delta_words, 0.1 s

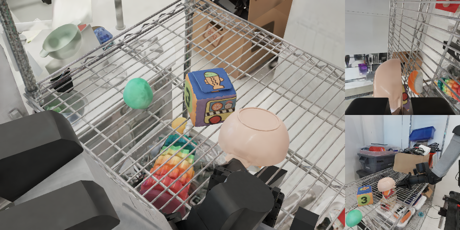R 97 526 362, 49 37 78, -15 93 -35, 3. Camera 605, 0 75 66, 100 0 0

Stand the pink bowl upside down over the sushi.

R right 1 down 24 near 4 tipnear 1 cw 1 tipleft 2 close 3
